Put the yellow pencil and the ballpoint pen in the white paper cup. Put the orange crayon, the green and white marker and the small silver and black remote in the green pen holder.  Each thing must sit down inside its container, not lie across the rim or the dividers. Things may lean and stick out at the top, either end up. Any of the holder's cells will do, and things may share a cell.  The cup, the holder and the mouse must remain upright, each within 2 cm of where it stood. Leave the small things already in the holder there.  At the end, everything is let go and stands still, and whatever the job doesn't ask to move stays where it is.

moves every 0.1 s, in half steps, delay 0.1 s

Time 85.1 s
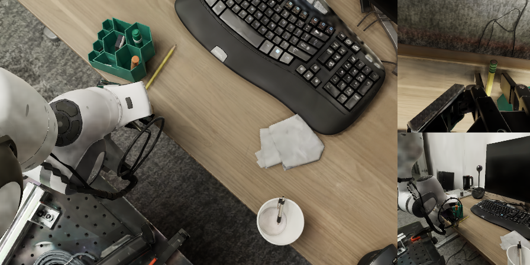C579 R472759317522591534415500553029e438608262

R500504500500500500474
R501504498500500500484
R508488492500500500493
R516470486498500499494
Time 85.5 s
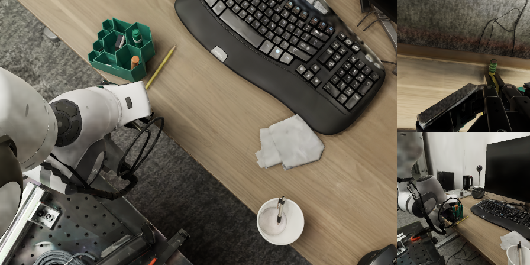C579 R472759317522591534415500553006e438607261

R538448467492492498494
R555426451484484498493
R570406435474472495493
R579394425469464493494
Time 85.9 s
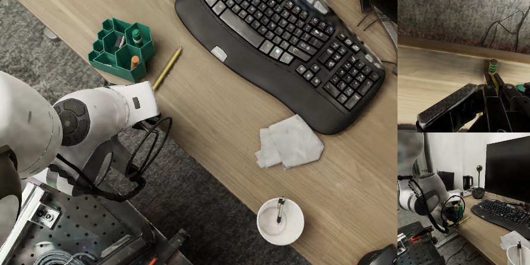C579 R478756314522592531413503550006e439604258

R578390420465458492494
R573392417463456492494
R571396418463456492494
R568402419463454492494
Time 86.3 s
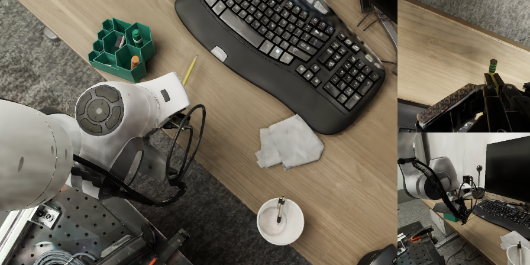C579 R491743304521596518406515532006e439592246

R570406420465454492494
R575408424465454492494
R581410425463454492494
R583412428463454492494
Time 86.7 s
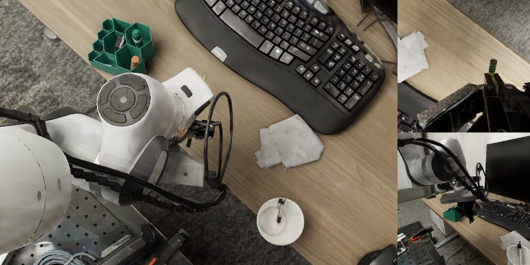C579 R503732292523597504403522508006e437584235

R584412430463454492494
R583414432465454492494
R586416431465454492494
R588416431463454492494
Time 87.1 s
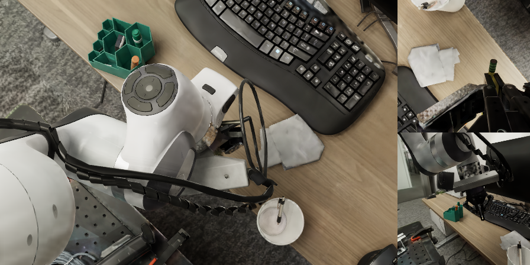C579 R514722282527596492404525486006e436581229

R582422436467458493494
R574428442469460493494
R561438453474466495494
R559442454474466495494
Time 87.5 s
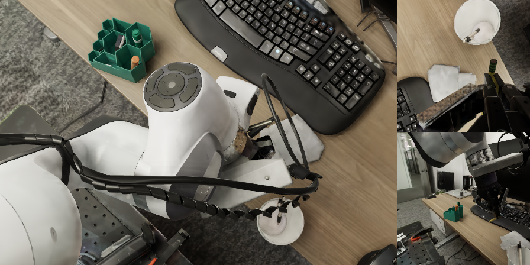C579 R527713271533592481410525463006e436579224

R561442455474466495494
R557444458476468495494
R560444457474468495494
R563442453474466495494
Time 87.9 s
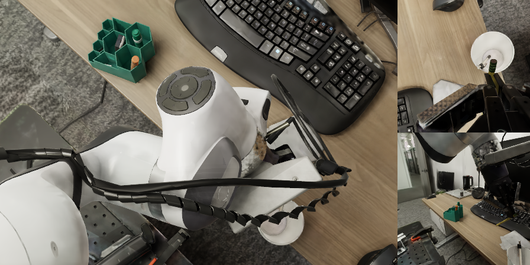C579 R536706264539588474418521448006e436579222

R557446458476468495494
R561446455474468495494
R563446453474466495494
R558450456476468495494
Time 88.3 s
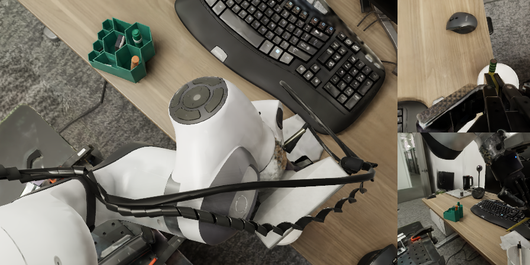C579 R546699255547582469428515433006e437578220

R558454456476468497494
R554458461478470498494
R548464468480472497494
R542468475484476498494
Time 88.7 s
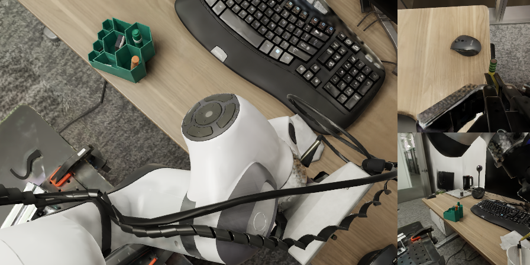C579 R555694247553577465437508422006e438578219

R530478488490480499494
R524490496494482500494
R521502500494484498494
R518508501496484499494
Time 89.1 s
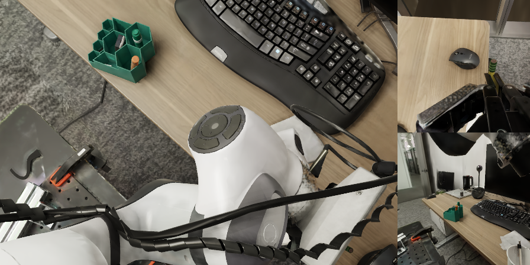C579 R559692242556574463443503418006e439578218

R518514503496486499494
R516516502498488499494
R515516504498488499494
R515516504498488499494
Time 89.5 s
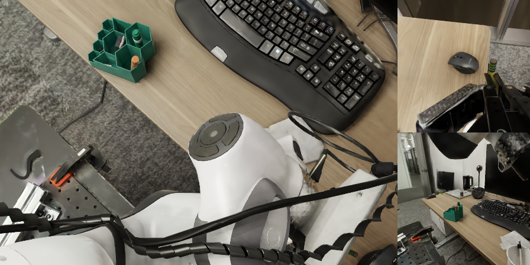C579 R561693241558572463446500416006e439579219

R515512506500490500494
R512508510502492501494
R511504513504494499494
R510502515504494499493
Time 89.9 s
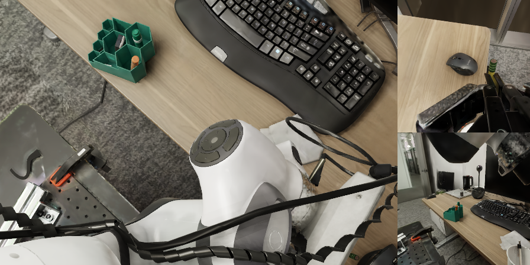C579 R562695239559571462448498414006e441579219

R510500515504494499493
R508500515504494499493
R507500512
R506500508
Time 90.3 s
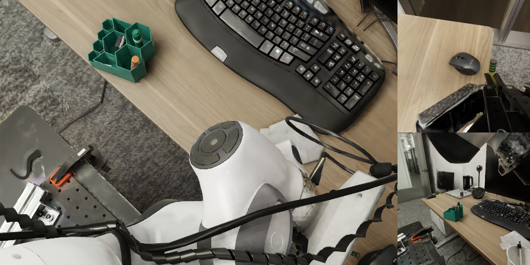C579 R562695240560572464450499414006e441580220

R503502505
hold
hold
hold
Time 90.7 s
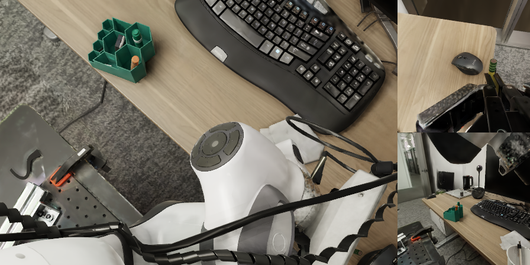C579 R563695241561572465451500413006e441580220

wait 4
R493510502
R489520503
R479544509
R472566511
